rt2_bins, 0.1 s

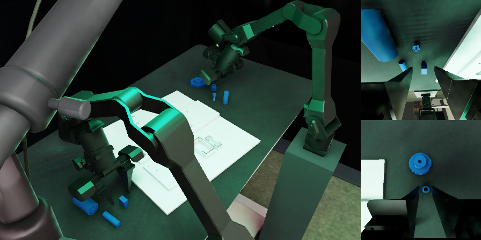R 419 -331 42, 43 -9 -90, -20 -98 0, 26. L 332 251 35, -38 3 -92, -9 -100 0, 46. Camera -68 533 652, 46 -62 -63, -80 -60 0

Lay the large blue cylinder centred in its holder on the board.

0 128 128 128 128 128 128 178 128 128 133 128 127 128 128
